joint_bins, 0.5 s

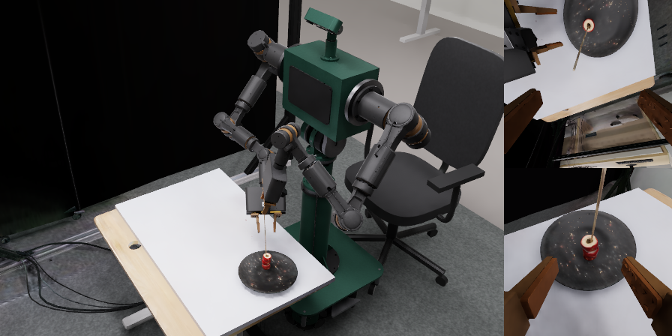R joints 140 -100 -7 80 10 -47 -126, 383 168 124, 42 68 -61, 85 -52 0, 48. L joints -137 -80 137 -112 139 -117 -33, 433 220 295, 24 -15 -96, 53 85 0, 72. Camera 1208 1303 1343, -46 -68 -56, -83 56 0

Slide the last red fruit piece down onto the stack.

done
